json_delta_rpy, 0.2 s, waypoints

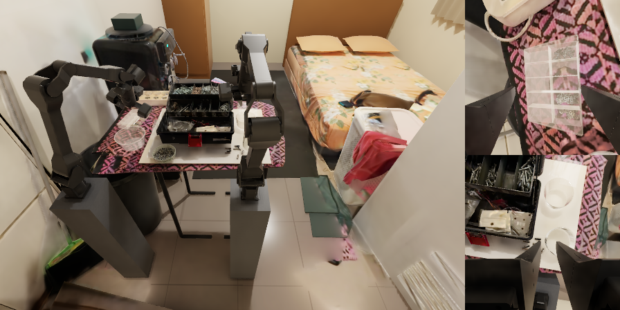R 237 -288 202, 35 5 -93, 17 -98 1, 19. L 401 228 54, 39 26 -88, -24 -90 -37, 86. Camera -462 -249 628, 71 0 -70, 1 -100 0

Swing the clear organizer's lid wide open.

{"right": {"position": {"x": -17.5, "y": 2.4, "z": -15.4}, "rotation": {"roll": -0.4, "pitch": 4.0, "yaw": 1.3}, "grip": 0.23}, "left": {"position": {"x": 3.5, "y": 11.5, "z": 17.8}, "rotation": {"roll": 0.1, "pitch": -0.1, "yaw": -0.5}}}
